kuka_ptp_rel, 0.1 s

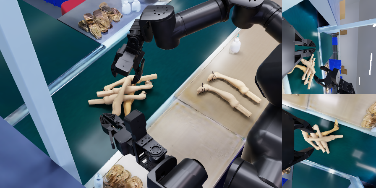R joints -106 -12 107 -74 -24 38 64, 589 3 145, 21 10 -97, 92 33 23, 62. L joints 1 9 9 -158 15 76 -4, 476 222 220, 96 -15 -22, -16 -99 -3, 5. Camera 26 593 1025, 41 -49 -77, -78 -63 -1

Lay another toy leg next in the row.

R: PTP_REL {A1 -0.01, A2 -0.14, A3 0.03, A4 -0.19, A5 -0.03, A6 0.20, A7 -0.06}
R: GRIP(61.6)
L: GRIP(4.7)
